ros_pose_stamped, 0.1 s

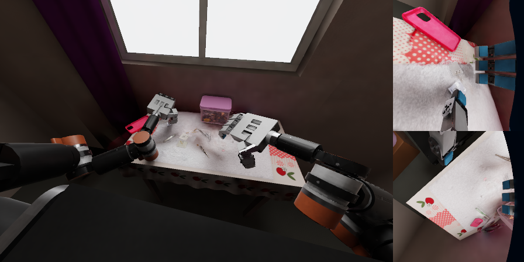R 471 -109 110, 9 -45 -89, -96 -28 4, 141, tips -102 -34 150, -164 -200 127, -134 -218 126, -104 -236 124. L 684 304 37, 13 30 -95, 84 48 26, 38, tips -100 65 136, -100 116 135, -72 130 133, -43 140 126. Base. Head 12 46. Camera 126 13 553, 68 15 -72, 21 -98 0
right_pose: {position: {x: 0.4714, y: -0.1088, z: 0.1105}, orientation: {x: 0.779, y: -0.581, z: 0.177, w: 0.156}}
right_gripper: {position: 0.1408}
right_thumb: {thumb_x: -0.1022, thumb_y: -0.0335, thumb_z: 0.1495}
right_index: {index_x: -0.1637, index_y: -0.2002, index_z: 0.1270}
right_middle: {middle_x: -0.1338, middle_y: -0.2176, middle_z: 0.1257}
right_ring: {ring_x: -0.1045, ring_y: -0.2355, ring_z: 0.1236}
left_pose: {position: {x: 0.6845, y: 0.3035, z: 0.0374}, orientation: {x: -0.483, y: -0.860, z: -0.163, w: 0.018}}
left_gripper: {position: 0.0376}
left_thumb: {thumb_x: -0.1002, thumb_y: 0.0646, thumb_z: 0.1362}
left_index: {index_x: -0.0995, index_y: 0.1159, index_z: 0.1355}
left_middle: {middle_x: -0.0723, middle_y: 0.1304, middle_z: 0.1333}
left_ring: {ring_x: -0.0426, ring_y: 0.1398, ring_z: 0.1256}
base: {forward: 0.0000, left: 0.0000, turn_left: 0.000}
head: {pan: 0.207, tilt: 0.798}

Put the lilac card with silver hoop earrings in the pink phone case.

right_pose: {position: {x: 0.4713, y: -0.1088, z: 0.1103}, orientation: {x: 0.778, y: -0.582, z: 0.177, w: 0.157}}
right_gripper: {position: 0.1415}
right_thumb: {thumb_x: -0.1016, thumb_y: -0.0337, thumb_z: 0.1495}
right_middle: {middle_x: -0.1340, middle_y: -0.2179, middle_z: 0.1255}
right_ring: {ring_x: -0.1047, ring_y: -0.2358, ring_z: 0.1234}
left_pose: {position: {x: 0.6847, y: 0.3022, z: 0.0351}, orientation: {x: -0.486, y: -0.858, z: -0.163, w: 0.017}}
left_gripper: {position: 0.0405}
left_thumb: {thumb_x: -0.1002, thumb_y: 0.0648, thumb_z: 0.1361}
left_index: {index_x: -0.0993, index_y: 0.1155, index_z: 0.1353}
left_middle: {middle_x: -0.0720, middle_y: 0.1300, middle_z: 0.1331}
left_ring: {ring_x: -0.0424, ring_y: 0.1394, ring_z: 0.1253}
base: {forward: -0.0003, left: 0.0000, turn_left: 0.000}
